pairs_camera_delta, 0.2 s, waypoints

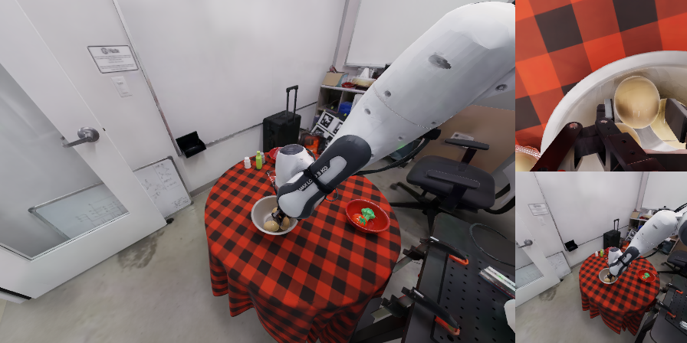R 111 200 680, 5 78 63, -74 45 -50, 51. Camera 643, -5 -78 -63

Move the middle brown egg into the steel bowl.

position x=+1 y=-2 z=-1 rotation rx=+0.0 ry=-0.1 rz=-0.1 grip=+10
